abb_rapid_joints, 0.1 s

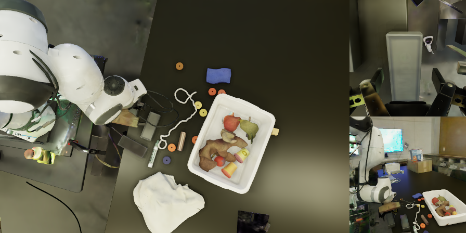R joints 23 36 -8 -150 -38 188 -34, 338 135 32, 0 0 -100, -100 4 0, 80. Camera 568 -47 1139, -3 15 -99, 98 18 0
MoveAbsJ [22.7,35.7,-8.5,-150.4,-38.4,187.7,-33.9], vmax, fine, tool0;
g_MoveTo 80.1;

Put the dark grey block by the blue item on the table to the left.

MoveAbsJ [23.8,38.0,-9.3,-149.0,-38.1,188.9,-33.5], vmax, fine, tool0;
g_MoveTo 80.2;
